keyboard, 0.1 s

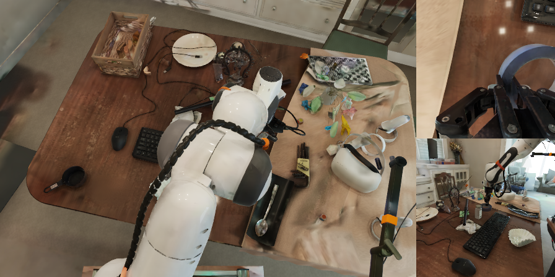R 191 1006 560, 1 100 2, -99 1 11, 16. Camera 1071, 0 89 45, 100 0 0

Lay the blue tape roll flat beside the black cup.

> r19 x16
